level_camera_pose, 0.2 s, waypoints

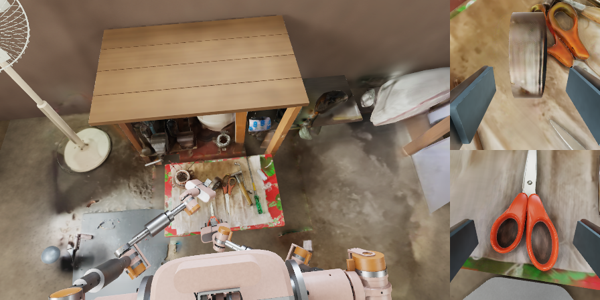R -89 1478 366, -14 82 55, 97 0 23, 78. L -108 1416 550, 34 82 46, 80 1 -60, 56. Camera 1516, -2 88 48, 100 2 0
R478870341486582555597500523078 L473854388534582546580501440056

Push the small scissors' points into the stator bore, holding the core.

R478871342486582556597500523077 L473855388534582547580501440055
